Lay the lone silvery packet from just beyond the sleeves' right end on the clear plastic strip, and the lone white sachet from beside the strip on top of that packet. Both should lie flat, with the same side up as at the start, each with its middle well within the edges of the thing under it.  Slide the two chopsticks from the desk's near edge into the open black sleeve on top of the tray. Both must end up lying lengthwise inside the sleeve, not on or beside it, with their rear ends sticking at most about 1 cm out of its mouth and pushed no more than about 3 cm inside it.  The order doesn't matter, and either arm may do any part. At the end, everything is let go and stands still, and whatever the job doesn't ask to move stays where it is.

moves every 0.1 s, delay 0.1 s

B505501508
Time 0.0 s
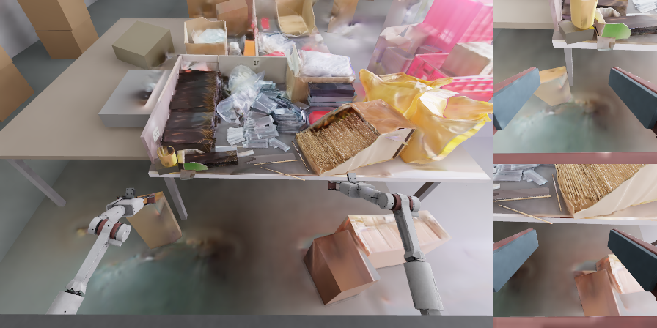C548 R595696400498569572600500502078e603652255 L395701386497566575600500504078e395654237 E500548

R498503498 L502500501 B510501510
R498503498 B515502513
R498502498 B518502515
B519503516
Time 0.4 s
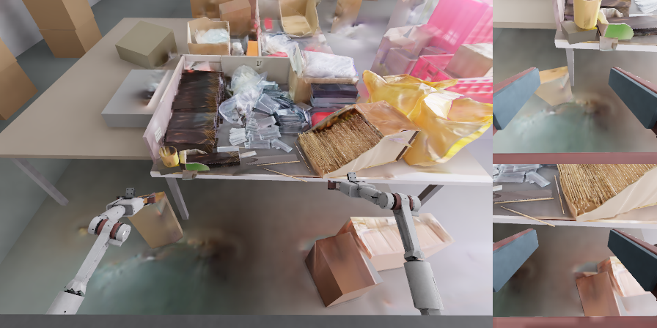C549 R596697396499569572600500502078e603654250 L396703383497566575600500503078e395656234 E500548

B519503516
B519503516
B519503516
B520503516
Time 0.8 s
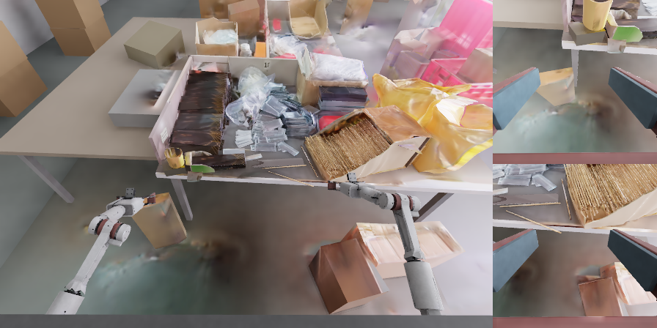C548 R599699400499569572600500501078e605656254 L399704388498566575600500503078e397658240 E500548

B520503516
B520503516
B519503516
B519503516
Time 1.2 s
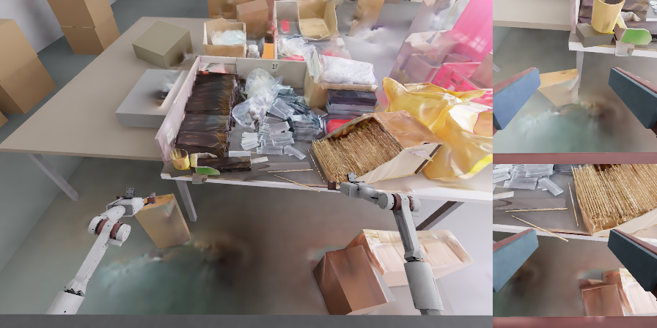C548 R596695402498569572600500503078e605652256 L397700387496566575600500504078e397654238 E500548

B519503516
B519503516
B520503516
B520503516
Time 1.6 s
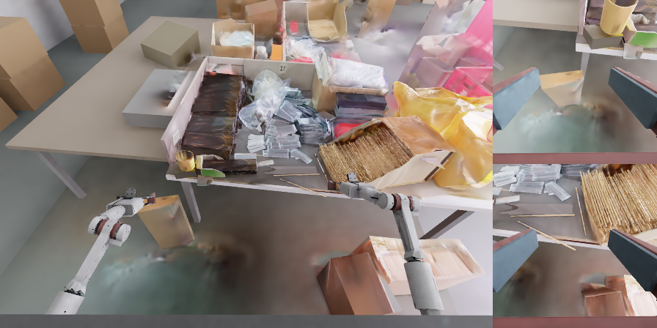C549 R596696399499569572600500501078e603653254 L397701386497566575600500503078e395655238 E500548

B520503516
B519504516
B519504516
B519503516
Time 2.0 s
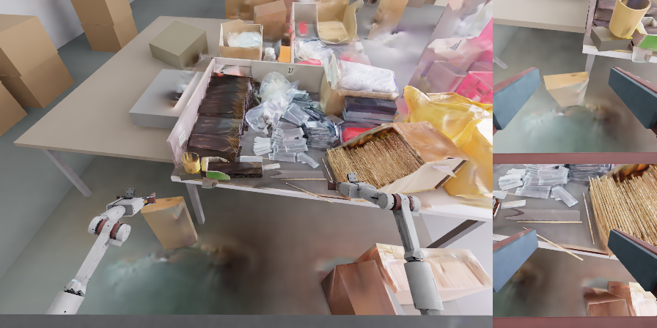C549 R597700398498569572600500502078e605657252 L398706385497566575600500504078e397659236 E500548

B519503516
B520503516
B520503516
B520503516
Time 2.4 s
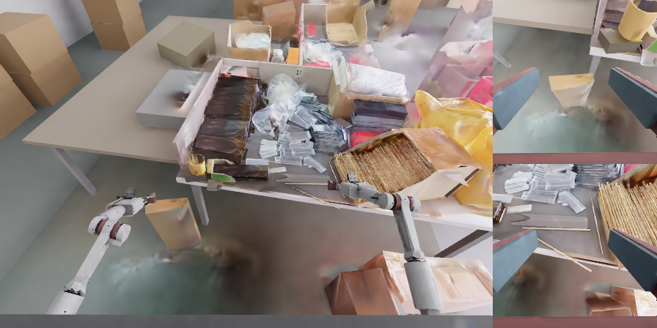C548 R597695400499569572600500501078e604652254 L398700388498566575600500503078e396653239 E500548

B520503516
B519503516
B519503516
B519503516
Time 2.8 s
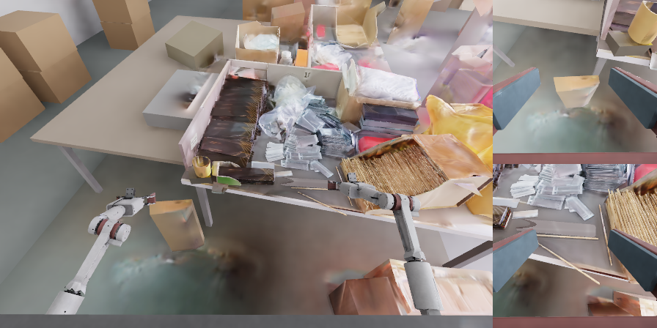C549 R599697398500569572600500500078e604654252 L399702388498566575600500502078e396656239 E500548

B519503516
B520503516
B520503516
B520503516
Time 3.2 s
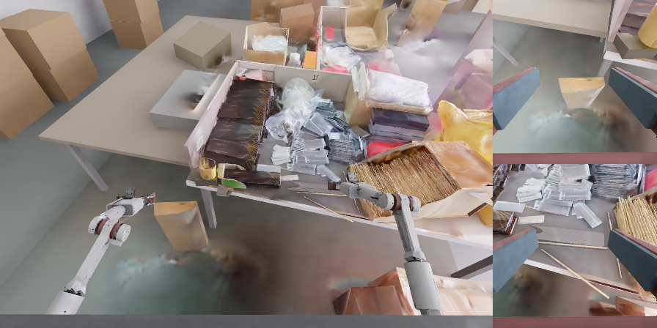C548 R597695399499569572600500502078e604651253 L397700386497566575600500504078e396653237 E500548

B520503516
B519503516
B519503516
B519503516
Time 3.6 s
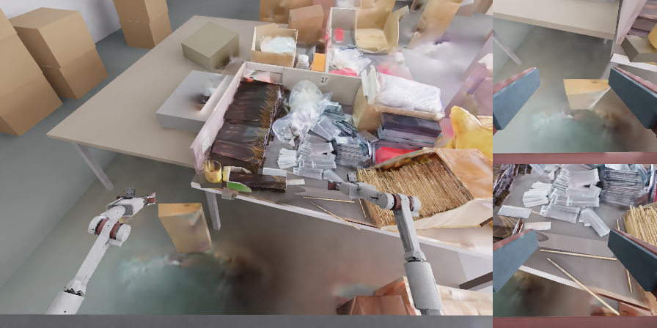C549 R597696399499569572600500501078e604652254 L398701388498566575600500503078e395654239 E500548

B520503516
B520503516
B520503516
B520503516
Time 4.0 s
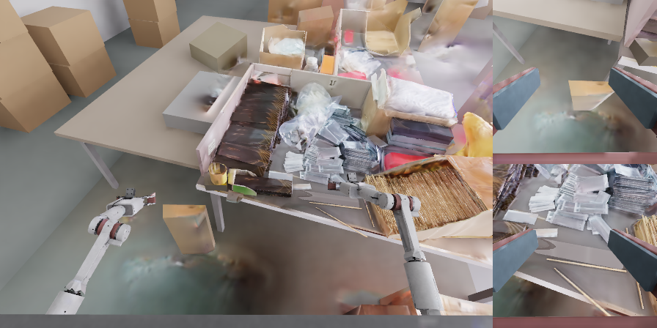C549 R596696398499569572600500502078e603652253 L396701385497566575600500504078e395654237 E500548

B520503516
B519503516
B519502516
B519502516
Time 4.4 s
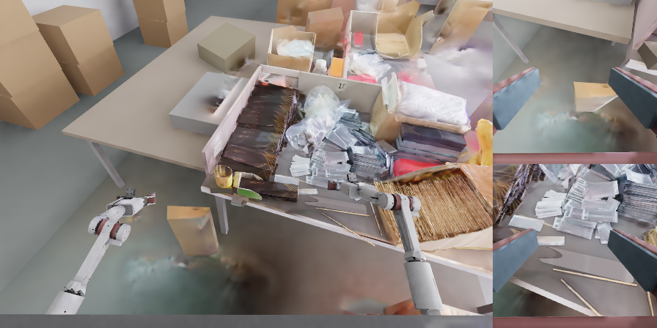C549 R597693397499569572600500501078e604649252 L398698386498566575600500503078e395651237 E500548

B520502516
B520503516
B520503516
B520503516
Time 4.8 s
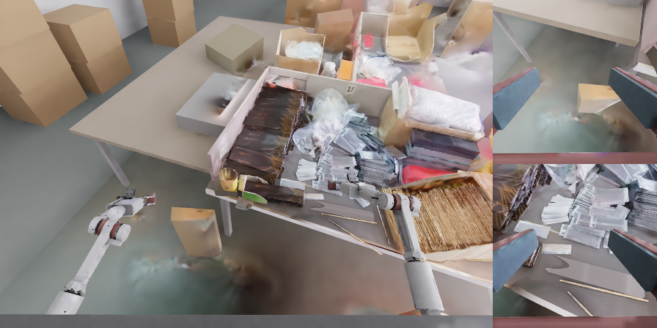C549 R596697399498569572600500502078e605653254 L397702385497566575600500504078e397655236 E500548

B520503516
B520503516
B519503516
B519503516
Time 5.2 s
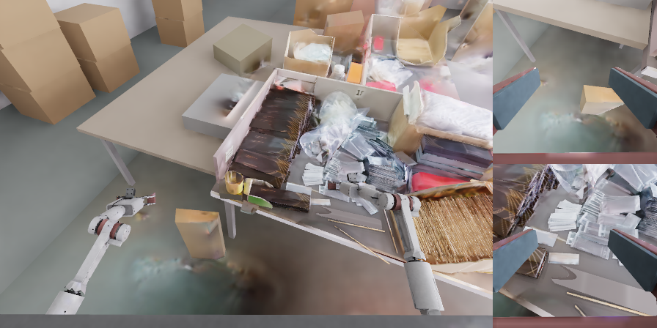C548 R595694398498569572600500502078e602651252 L395699385497566575600500504078e394653236 E500548

B519502516
B520502516
B520502516
B520503516
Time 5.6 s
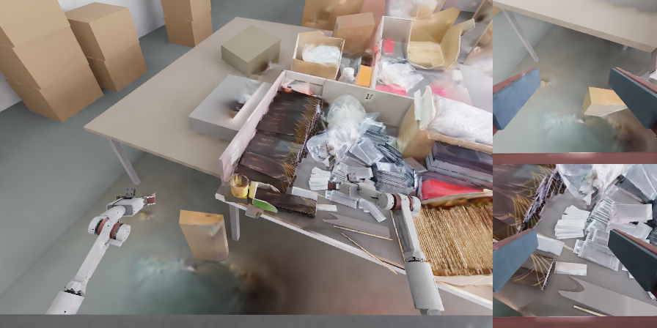C549 R596697399499569572600500502078e603653254 L396702386497566575600500504078e395655238 E500548

B520503516
B520503516
B520503516
B520502516
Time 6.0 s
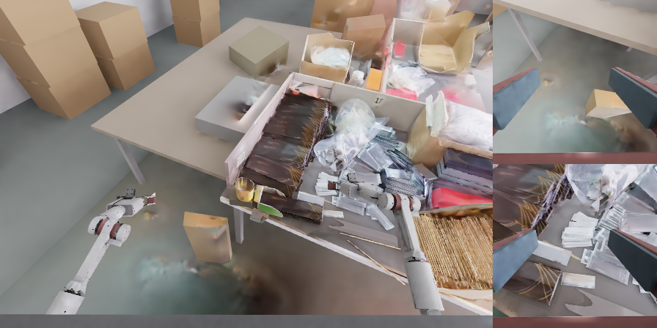C549 R596698399498569572600500502078e604655254 L397703385497566575600500504078e396657237 E500548

B519502516
B519502516
B519503516
B520503516
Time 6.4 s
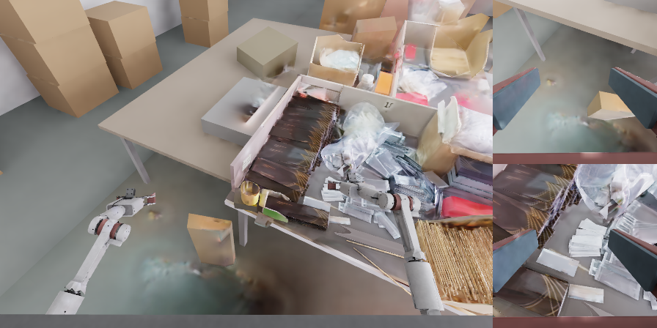C548 R597697400498569572600500502078e605653254 L397702385497566575600500504078e397655237 E500548

B520503516
B520502516
B520502516
B520502516
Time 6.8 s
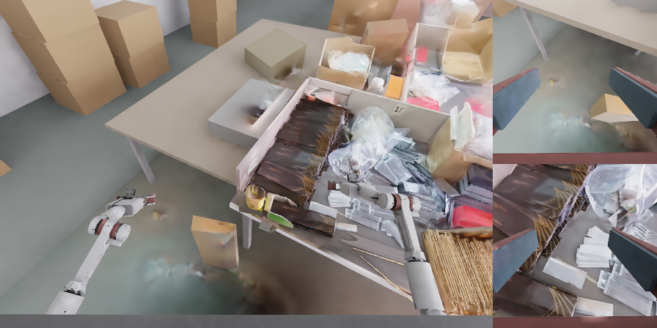C548 R596695400498569572600500503078e605651255 L396700385496566575600500504078e397653237 E500548

B520502516
B520503516
B520503516
B520503516
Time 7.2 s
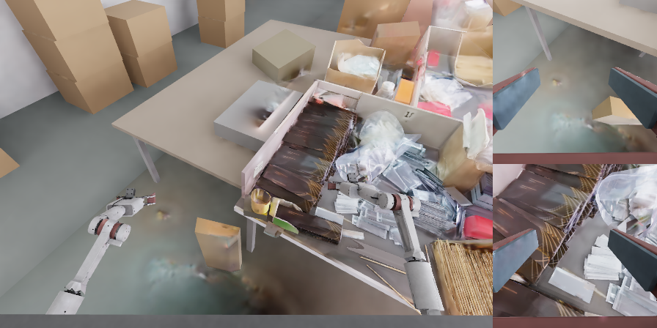C548 R593693399498569572600500502078e600650254 L393698386497566575600500504078e392651238 E500548

B519502516
B519502516
B514502512
B510501507
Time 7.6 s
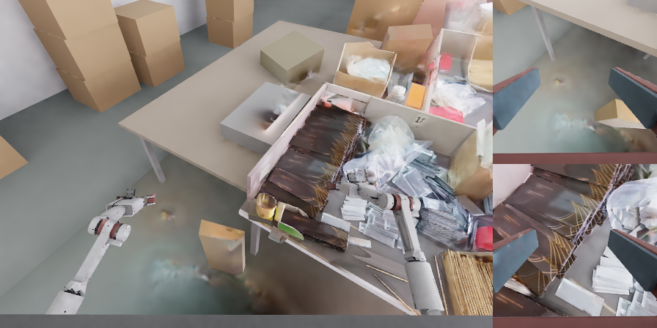C548 R593695400498569572600500502078e602651255 L394700386496566575600500504078e394653237 E500548

B506501504
hold
hold
hold
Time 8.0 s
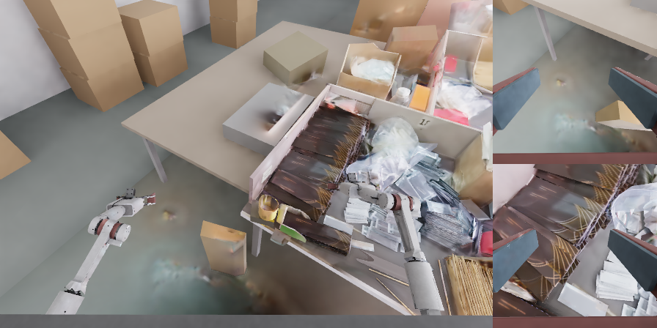C549 R594698393498569572600500502078e602654248 L394703379497566575600500504078e394656230 E500548

hold
R501501500e500500501
R504503500499503502500e499500502
R507505500497506504500e498499505
R509507500496508505500e497499507
R512508500496511506500e496499509
R514510499495513508500e496498510
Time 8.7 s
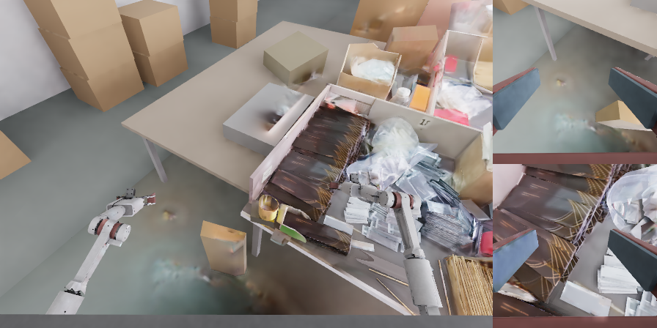C549 R597701392501572569599507491078e601654250 L394703379497566575600500504078e394656230 E500548

R515512497494515509500e495498512
R516513496493518510500e494497514
R516514495492520511500e493496516
R516514494492521511500e493496516
